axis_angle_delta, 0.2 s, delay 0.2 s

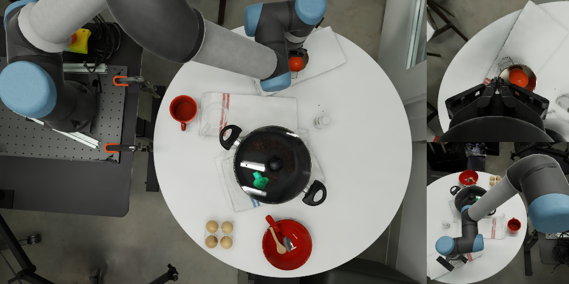R 630 279 70, 0 0 -100, 87 -50 0, 4. Camera 438 -129 1058, -1 8 -100, 99 10 0

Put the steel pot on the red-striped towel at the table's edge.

gripper: 3.2
